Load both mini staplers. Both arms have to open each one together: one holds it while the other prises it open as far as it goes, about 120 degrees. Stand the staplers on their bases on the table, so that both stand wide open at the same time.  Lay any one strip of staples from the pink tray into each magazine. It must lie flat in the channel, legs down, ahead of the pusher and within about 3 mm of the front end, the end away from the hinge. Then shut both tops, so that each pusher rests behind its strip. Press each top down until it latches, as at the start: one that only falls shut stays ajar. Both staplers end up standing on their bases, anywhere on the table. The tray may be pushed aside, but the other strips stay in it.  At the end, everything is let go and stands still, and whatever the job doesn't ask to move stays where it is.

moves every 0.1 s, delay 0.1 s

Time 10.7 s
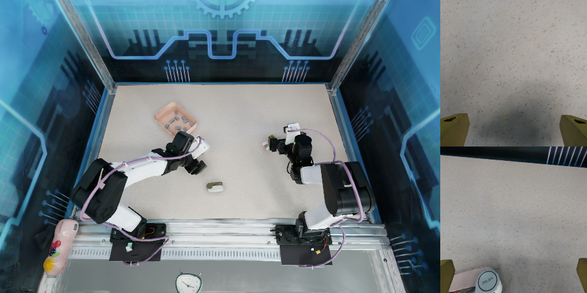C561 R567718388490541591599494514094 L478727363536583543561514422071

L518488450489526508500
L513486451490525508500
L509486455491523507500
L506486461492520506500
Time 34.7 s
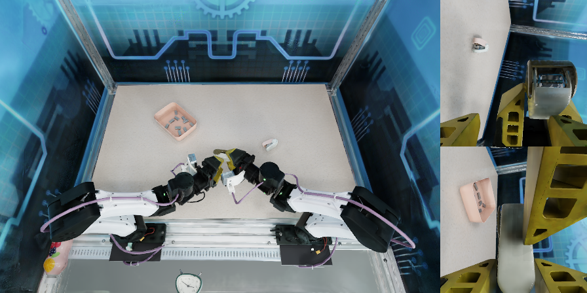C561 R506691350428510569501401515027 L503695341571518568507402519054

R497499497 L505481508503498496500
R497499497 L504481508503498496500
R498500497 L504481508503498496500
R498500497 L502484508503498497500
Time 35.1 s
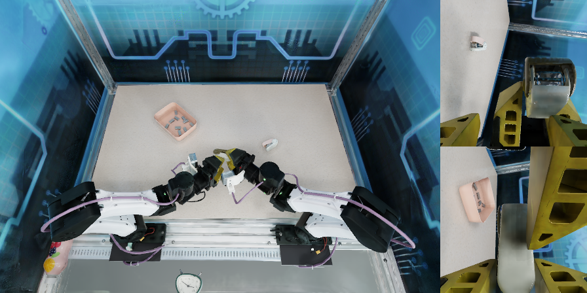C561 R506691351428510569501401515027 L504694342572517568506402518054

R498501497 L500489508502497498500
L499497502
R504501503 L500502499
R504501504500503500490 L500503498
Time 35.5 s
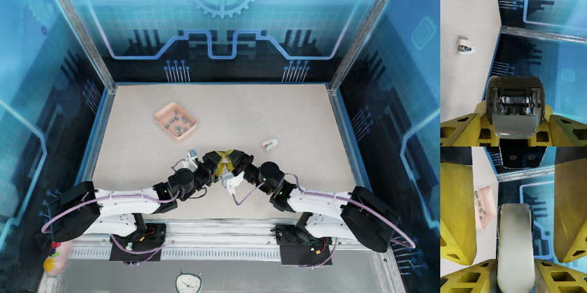C561 R504691349425510565501401516027 L504690344570513570502401517054

R504501504500503500490 L501502498
R504501504500503500490 L500502498
R503501503 L500502498
R503501503 L500502498
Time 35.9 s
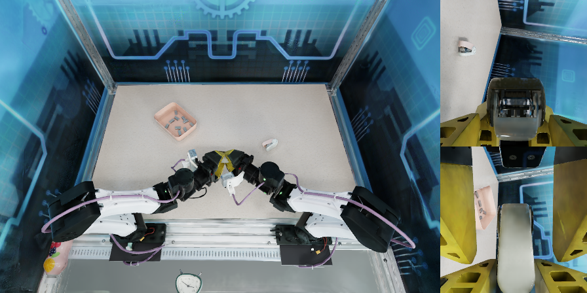C561 R504691349425510565501401516027 L504690344570513570502401517054

R503501503 L500502498
R502501502 L500502498
R502501501 L500502498
L500502498
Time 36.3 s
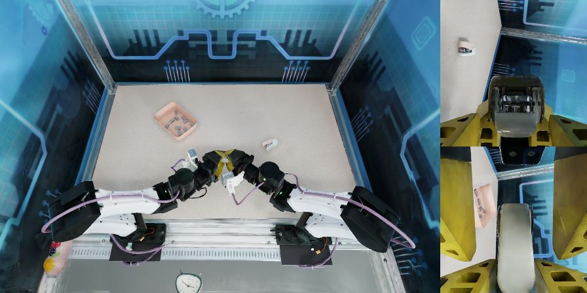C561 R505691349426510566501401515027 L504690344570513570502401516054

L500502499
hold
hold
L500502499500500500495
L500502499500500500495
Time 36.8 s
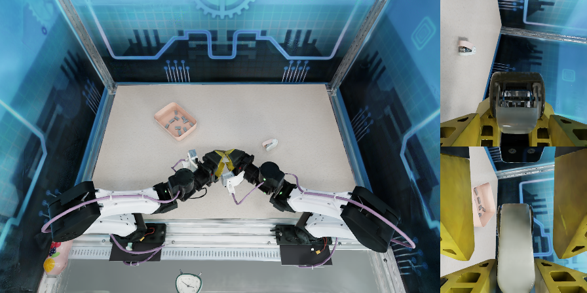C561 R505691350426510567501401515027 L504690344570513570502401516053

L500502500500500500490
L499502500500500501490
L499503500499500501490
L499503500499500501490
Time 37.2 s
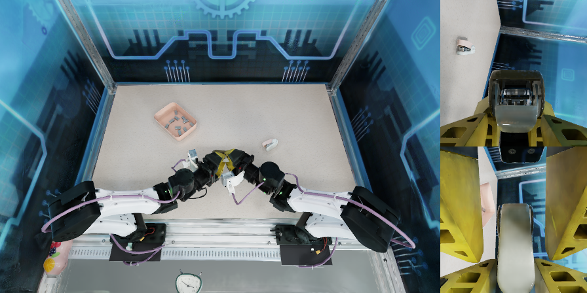C561 R505690350426510567501401515027 L504689344570513570502401516040

L499503500499500501490
L499503500499500501490
L499502500499500501490
L499502500499500501490
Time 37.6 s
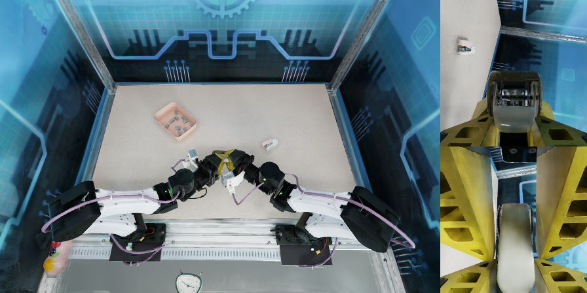C561 R505691350426510567501401515027 L504690344570513570502401516025

L499502500499500501490
L499502500499500501490
L499502500499500501495
L499502500499500500495
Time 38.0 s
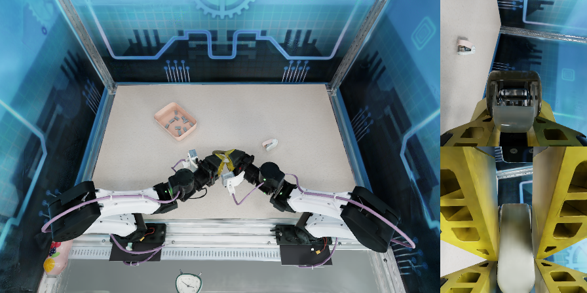C561 R505691349426510567501401515027 L504690344570513570502401516022

L499502500500500500495
L499502500500500500505
L500502499
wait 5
R500499499500498500490 L499500498500502500500
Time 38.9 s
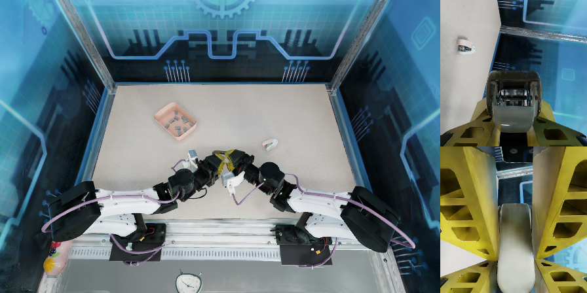C561 R505691349426510566501401516027 L504690344570513570502401516022

R500498498501496501490 L499499496500504500500
R500497497501494501490 L500498493500506500500
R500496496501493501490 L501497491500507499500
R500495495501492501490 L501496491500508499500
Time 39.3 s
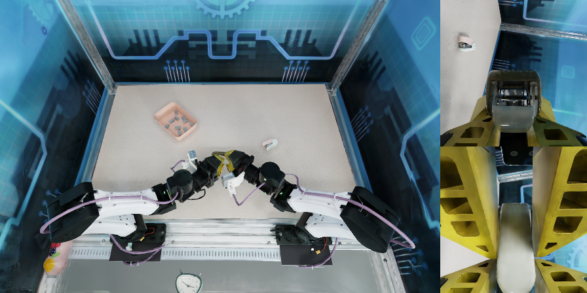C561 R505691349424510564500401516027 L504690342572513568502401516022

R500494495501492501490 L501495490500509499500
R500493494502491502490 L501494489500511499500
R500493493502490502490 L502494488500511499500
R500492492502487502490 L502493485501514498500
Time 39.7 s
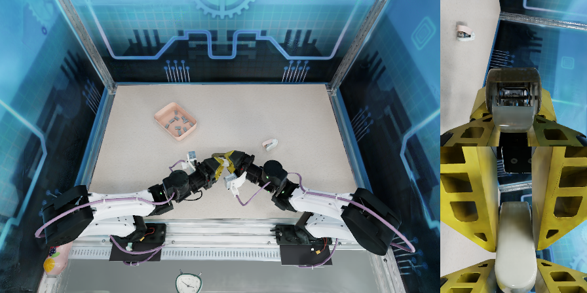C561 R504691347419509557500401516027 L504689340577512562501401517022

R500491490502485502490 L502492482501515498500
R499489488503483503490 L501490479501518497500
R499488487503482503490 L501489477501520497500
R498488486503481503490 L501489476502521497500
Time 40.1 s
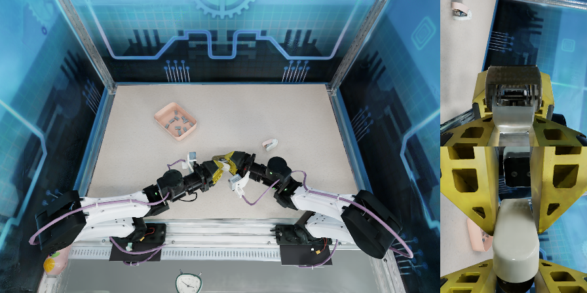C561 R504690345411508545500401516027 L504687334586509551501401517022

R498487486503480503490 L500489476502521497500
R497487486504479503490 L499489476502521497500
R496486486504479504490 L498488476502520497500
R495486487504478504490 L497489477502519497500
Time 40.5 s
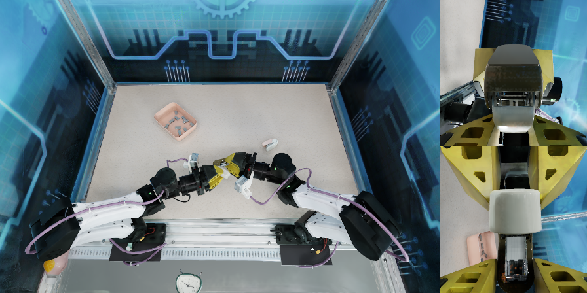C561 R505688341404505529500401516027 L504685327595506532501401516022

R494486487503478503490 L497489477501520497500
R494485487504478503490 L497488477502520496500
R495485486503478503490 L497488477501521496500
R495486484503477504490 L497488476501522496500
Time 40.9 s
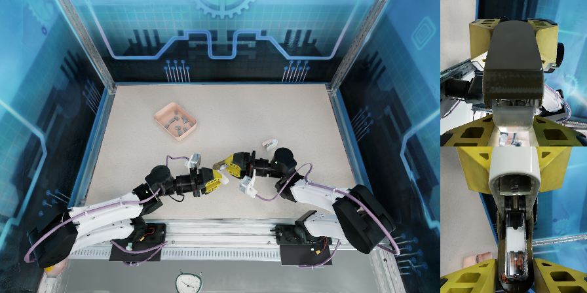C561 R503686338401502511500401514027 L503683322599503515501401515022

R495485482503477504490 L496488475501522496500
R495485482503477504490 L496488475501522496500
R495484483503478504490 L497488477501521496500
R496485487503482503490 L498489482501517497500
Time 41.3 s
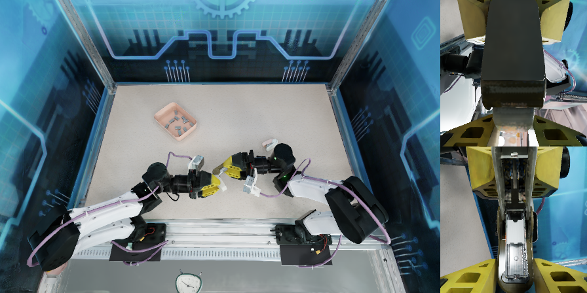C561 R502684334400499493500401514027 L501681315600500495501401514022

R497485489503484503490 L498489485501515497500
R497485490503486503490 L498489487501513498500
R497485491502486503490 L498489489501512498500
R497486492502488503490 L498489491500511498500
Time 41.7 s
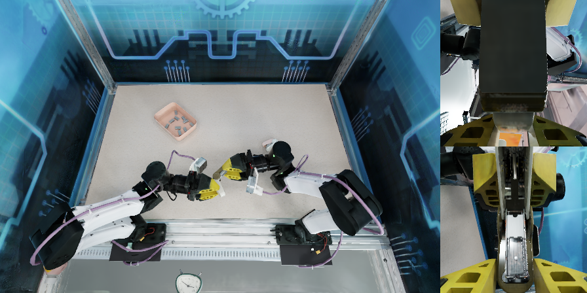C561 R501683330402497479500401513027 L501680311598498483501401513022

R497486493503489503490 L498490492501511498500
R497486493503489503490 L498490493501511498500
R498486496503491502490 L499491495501508498500
R498487498503494502490 L499492496501506499500
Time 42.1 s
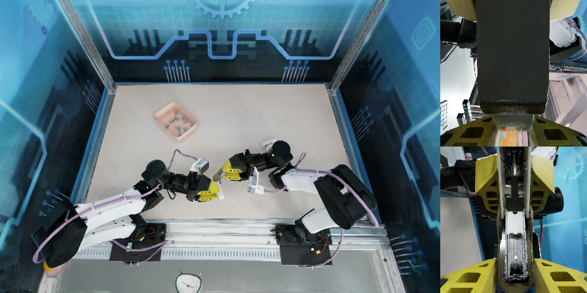C561 R501682328404496471501401514027 L500679308597497475501401514022

R498488499503496502490 L499493498501504499500
R499489500503497502490 L499494499501503499500
R499490501503497502490 L499494500
R499490501503497502490 L499494500
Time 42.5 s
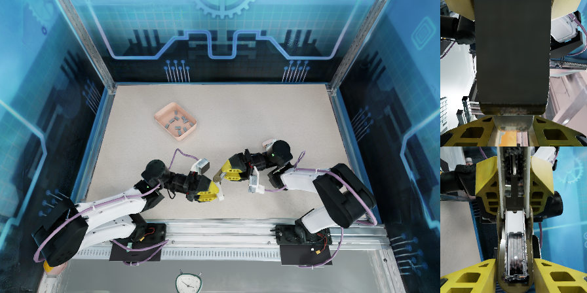C561 R501681328405495469501401514027 L500678308596496473500401514022

R499491501503497502490 L500495500
R499493500503498501490 L500497499
R500496499503498501490
R500498499
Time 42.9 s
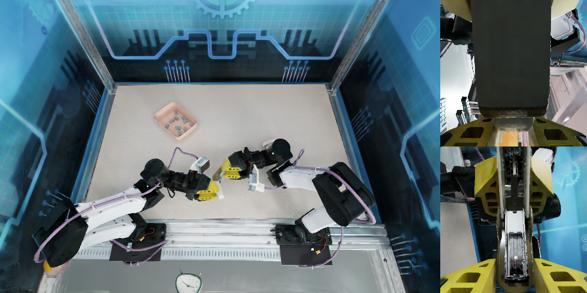C561 R500679328406494467501401513027 L500676308596495472498401512022

L500503499
L500503499
L500503499
L500503499
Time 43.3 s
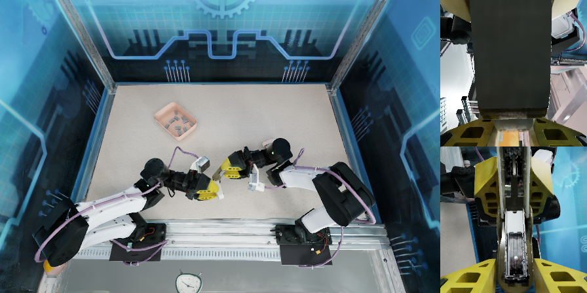C561 R500679328406494467502401512027 L500676308596495471498401511022

L500503499
L500503499
L500503499
L500503499498501502521
L500503499498501502521
R500502500 L501500501499499500513
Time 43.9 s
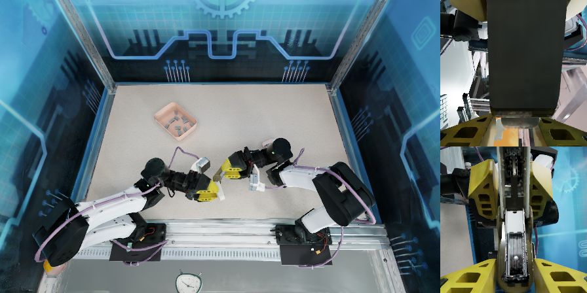C561 R501678327407495464503400507027 L500677307595497469501401513035

R499506503494503498490 L501495504502497498500
R499506504493504497490 L501495505502496498500
R499506504493504497490 L501495504502497498500
R499506504493504497490 L501495504502497498500
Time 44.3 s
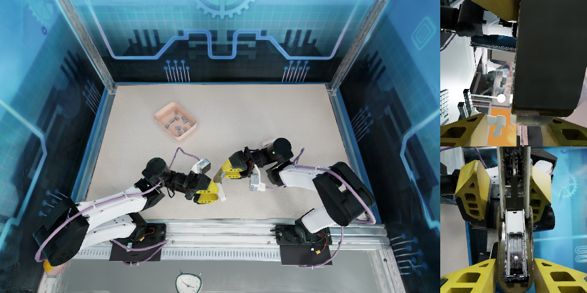C561 R501677327407495463504400505027 L500678307595498468502401514042

R499506504494504498490 L501495504502497498500
R499505504495503498490 L491496506502497498500
R499505503495502498490 L481496508502498498500
R500504501496501498490 L468498511502496498500
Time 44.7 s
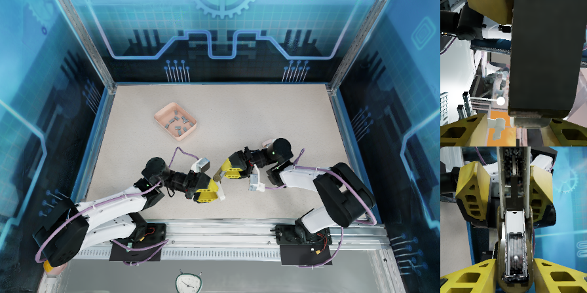C561 R501678328406494466503400508027 L499677309596497471501401514042

R500503499 L461501507502497500500
R500502499 L465502501
L474501508504496500500
L482504517505491501500
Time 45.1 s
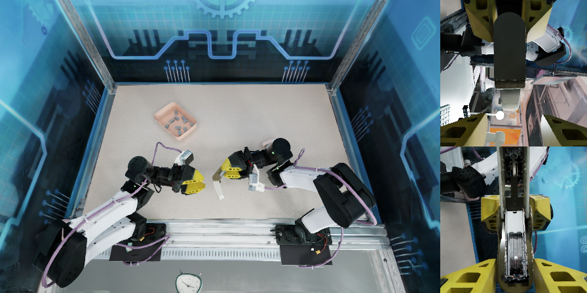C561 R501679328406495467502401511027 L488676316598496482498401512042

R498500502498500500490 L488503527509485501500
R496501504495502499490 L494504532512482503500
R493503509490505497490 L497506537513480505500
R489505514485507496490 L496504542515478507500
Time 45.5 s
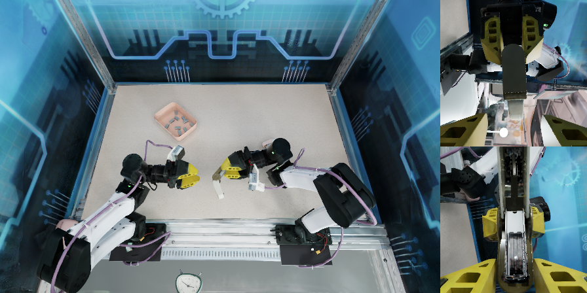C561 R500679329405495468501401515027 L484679324600499497499400508042

R485508518480509495490 L493503543517477509500
R483509520477510494490 L490505542517477511500
R481512523475511493490 L487507540517478514500
R481513524475511493490 L485508538517479516500
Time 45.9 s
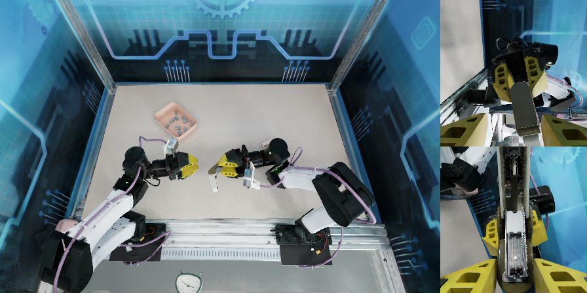C561 R498680333403494478498405532027 L482682336598507520508400498042

R481514525475512493490 L482508535517481518500
R482514526476512494490 L480509532517482519500
R482514526476512494490 L478510529516484521500
R483514526477512494490 L477510527516485523500
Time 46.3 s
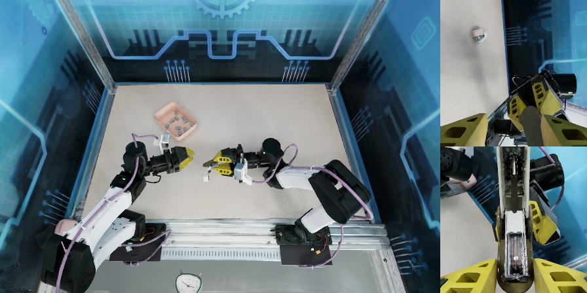C561 R494686338400498491496417555027 L477687346589521540526404492042

R483514525477513494490 L475509524515487524500
R484515524478513495490 L473509521514488525500
R485517523478513495490 L471509518512490526500
R486518523478514495490 L471508515511492527500
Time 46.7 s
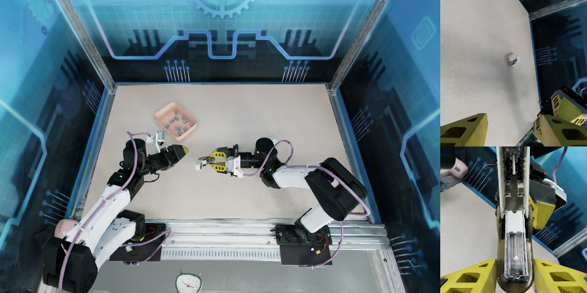C561 R491691344400506504499433574027 L469693353576536555549414489042

R486518523479514495490 L470507513510494528500
R487518522480514495490 L469508510509495529500
R488519522481515496490 L468509507508496530500
R489520521481515496490 L468509504506498530500
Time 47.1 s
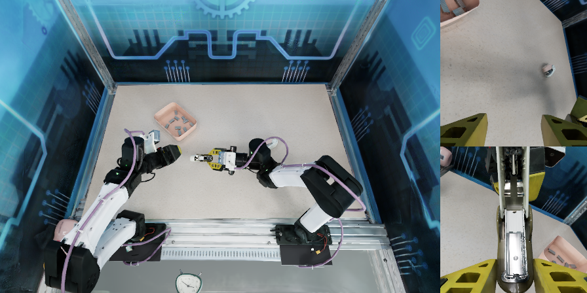C561 R489699349403516517507452587027 L460698356559552562571430490042

R490520520481516496490 L467507502505499530500
R491519520482516496490 L466505501504500530500
R492519519483516496490 L466504498502502530500
R493520518483517497490 L466504496501503530500
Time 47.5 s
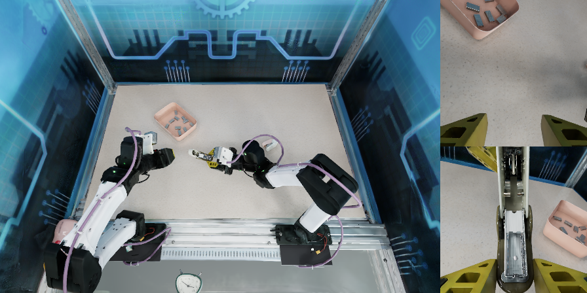C561 R489707354409529529521471593027 L450703355540566564588453492042

R494522517484518497490 L466503493500504529500
R495522516485518497490 L466503491498504529500
R496521517486519497490 L469501490497505527500
R497520517487519497490 L472498491497506524500
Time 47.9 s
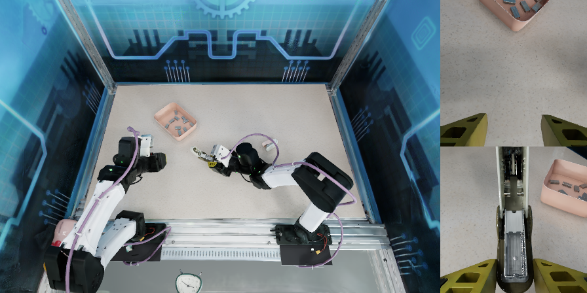C561 R490717357418542539537486592027 L440706352522577560597479492042

R498520516488520497490 L478496493498505519500
R500521515489520497490 L483495495499504515500
R499521513491518497490 L491494499500504509500
R498519512494514499490 L495492502502503505500
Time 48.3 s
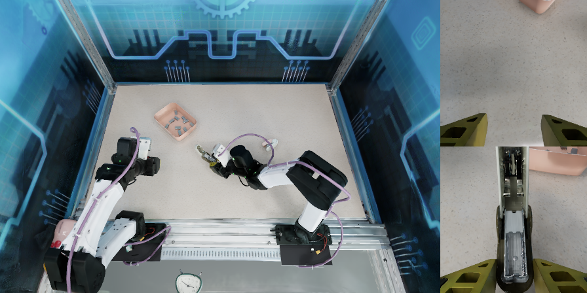C561 R493726359431555547554496584027 L434708349509583556599496489042

R495514511497510500490 L498490504503502503500
R492510509500506502490 L500490505503502502500
R488505508502502503490 L501490506504502501500
R486502507503500504490 L502490506504502500500
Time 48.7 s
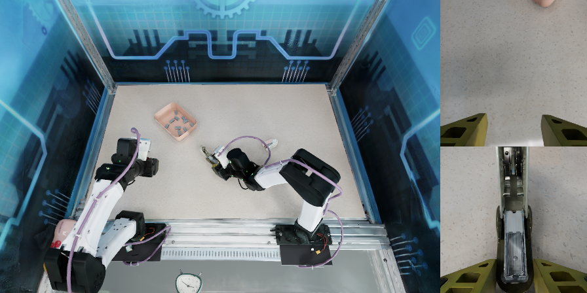C561 R496733360440562551564499577027 L433708348507583555599499488042

R484499507505499505490 L502491506503501500500
R483497507506498506490 L502493505
R483498507505498506490 L502496503
R484500506505498506490
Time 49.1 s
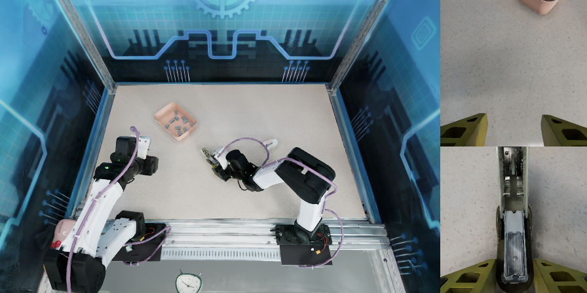C561 R496736361441562552565499576027 L433705349507582557599500487042

R486501504504497505490
R487501503504497504490
R488501502503497503490
R489500501503497503490
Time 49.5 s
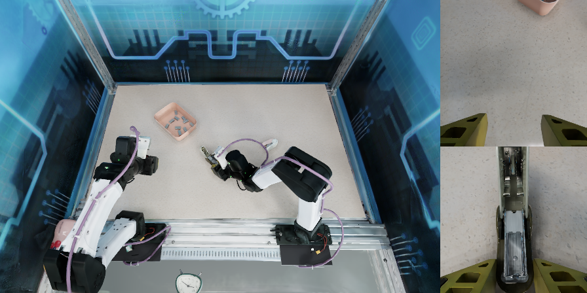C561 R495736362440560553566499575027 L433705349507582557599500488042

R489501501502497502490
R489501501502497502490
R489500501502497503490
R490500501502497502490
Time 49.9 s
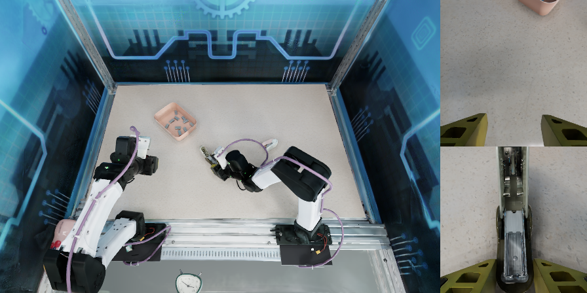C561 R494736362439559553566499576027 L433705349507582557599500488042

R493500500501498501490
R495500499
R498501499
hold
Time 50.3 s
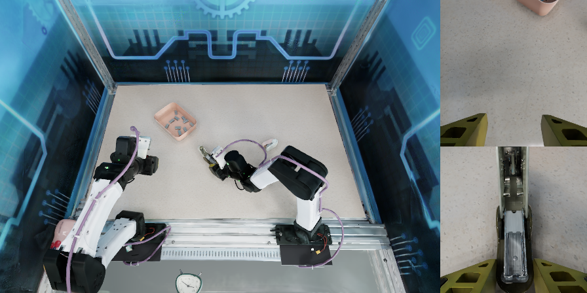C561 R492736362438557553565499576027 L433705349507582557599500487042

hold
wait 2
R500501499500499500517
R500501499500499500517
R500501499500499500515
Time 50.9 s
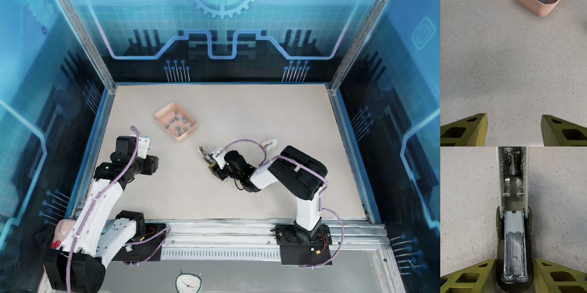C561 R492736362438557553565499576035 L433705350507582557599500487042

hold
hold
hold
hold
hold
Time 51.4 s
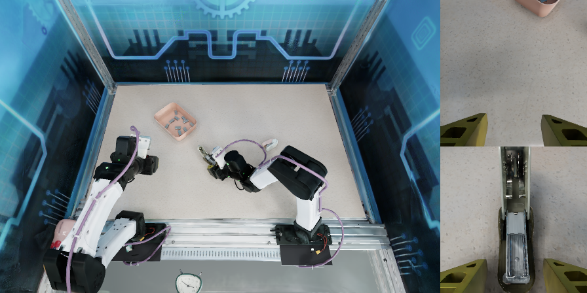C561 R492736362437557553564499577042 L433705350507582557599500487042

R507495495
R512489491
R520480485
R526470481
R522451485
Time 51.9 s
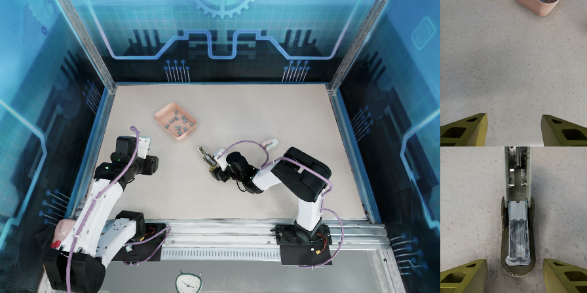C561 R495735359438559552564500577042 L433705350507582557599500487042

R516437491
R515446505496507500528
R516462517489511498528
R518482526483516497514
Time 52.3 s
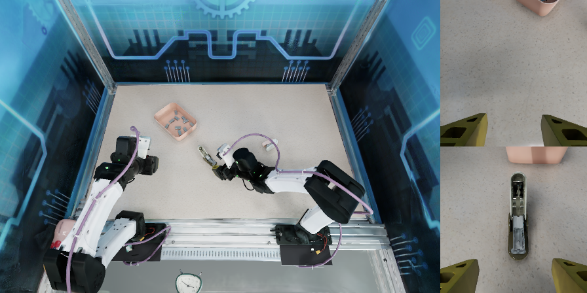C561 R498719357437558552564500577063 L433705349507582557599500487042

R524496529479520498500
R527505526477521499500
R525510524477521499500
R526509523477522500500
